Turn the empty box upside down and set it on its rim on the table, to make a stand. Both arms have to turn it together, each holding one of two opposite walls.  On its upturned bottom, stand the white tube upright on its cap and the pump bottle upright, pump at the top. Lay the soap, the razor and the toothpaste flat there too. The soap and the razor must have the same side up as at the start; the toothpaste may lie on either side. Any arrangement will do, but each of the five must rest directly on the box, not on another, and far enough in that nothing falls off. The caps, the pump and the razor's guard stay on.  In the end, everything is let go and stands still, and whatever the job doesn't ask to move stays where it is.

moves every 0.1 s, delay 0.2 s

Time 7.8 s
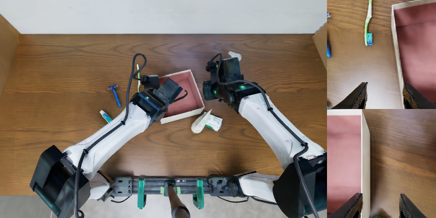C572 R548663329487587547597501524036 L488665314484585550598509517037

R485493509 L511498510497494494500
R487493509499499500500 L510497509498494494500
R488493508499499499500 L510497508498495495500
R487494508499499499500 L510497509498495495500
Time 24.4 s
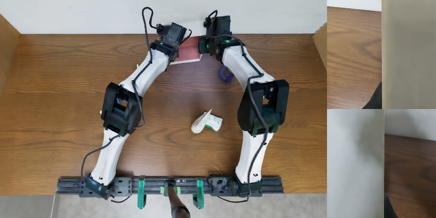C572 R549667387489573568599501515003 L501672380488572568599501515003

R503488482513501502498 L503488480513501502498
R503488481516501503498 L502487479516501503498
R502487481518501503498 L503487478518500503498
R502489481519501503498 L502488478519500504498
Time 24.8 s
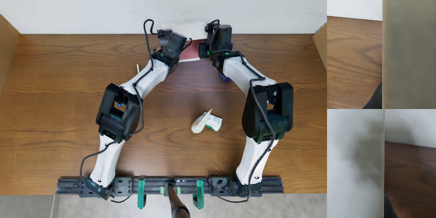C572 R549667384487562578599501515003 L501672379487561578599501515003

R502490483520501503498 L502490479520500504498
R501494484520501504498 L502493480520501504498
R501497484520501504498 L502496480520501505498
R500505484519501505498 L502502480519501506498
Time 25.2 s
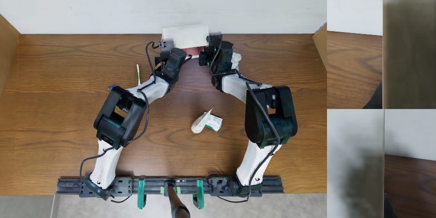C572 R550668380485541590599500516003 L502672376485540591599500516003

R501517485516501505498 L503513480515501506498
R503525486507502503498 L505522482508501505498
R504524488503502503498 L505523483504502504498
R504514490504502502498 L506514485505502503498
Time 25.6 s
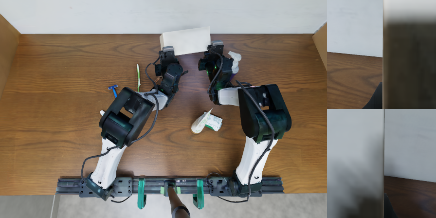C572 R549667377483515597599500517003 L501670374483515597598499517003

R504511491505502502498 L506511486505502503498
R505513491504502502498 L507514486504503503498
R505513491504502502498 L507514486503503502498
R505513491503502501498 L507514486503503502498
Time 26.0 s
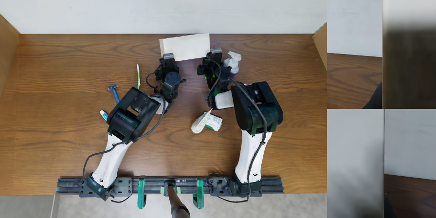C572 R549671376482507598598501518003 L501673372482507598598500518003

R505511491503503501498 L507512487503503502498
R505507493501503501498 L507509488502503502498
R505505494 L507507489500503501498
R505503495 L506505490499503501498
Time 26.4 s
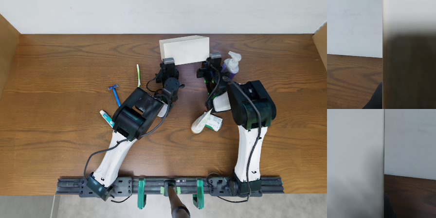C572 R549674374482502598598501518003 L501676371482501598598501518003

R505503495 L507505490499503501498
R505503495 L507505490499503501498
R505503495 L507505490499503501498
R505502496 L507505492499503501498
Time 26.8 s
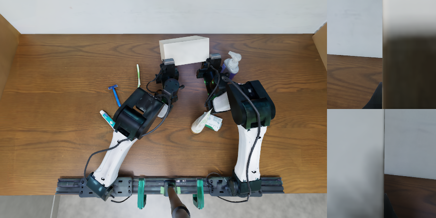C572 R549674374482501598598501518003 L501676370482500598598501518003

R505502498 L506505494498503501498
R505502499 L506504495498503501498
R505502499 L506504496498503501498
R505501500 L506504496498503501498
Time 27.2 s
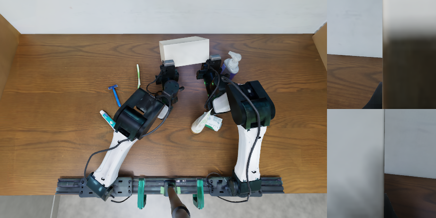C572 R549674373482501598598501518003 L501676369482500598598501518003

R505501500 L506504496498503500498
R504501500 L506504497
R503501500 L506503497
R502501500 L506503497
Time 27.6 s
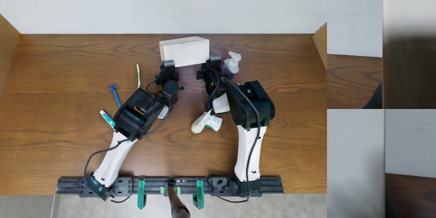C572 R549674373483501599599501517003 L501676369482500598598501518003

R502501500 L506503497
R502500501 L505503498
R502500501 L505503498
R502500501 L505503498
